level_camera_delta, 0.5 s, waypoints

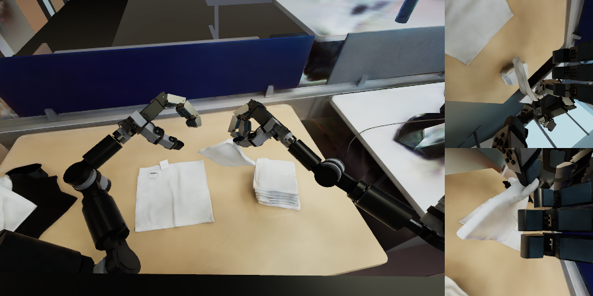R 38 507 477, -66 67 -32, 22 -24 -95, 0, tips -113 -75 121, -94 -91 111, -54 -87 103, -34 -106 97. L -114 460 446, 66 66 -35, 25 24 94, 84, tips -112 51 140, -136 147 137, -112 167 137, -86 185 130. Base. Camera 796, 0 75 66, 100 0 0

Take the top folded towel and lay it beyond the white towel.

R483498488499499501500t500500500i500499500m500501499r500500500 L500500500500500500499t500500500i500500500m500500500r500499500
